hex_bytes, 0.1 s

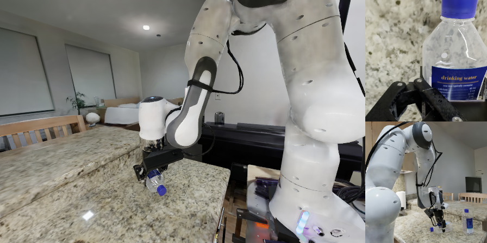R -132 366 470, -10 99 14, -82 0 -57, 58. Camera 387, 0 24 97, 100 2 0

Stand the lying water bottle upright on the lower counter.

7EE7F977C7FC814809C99
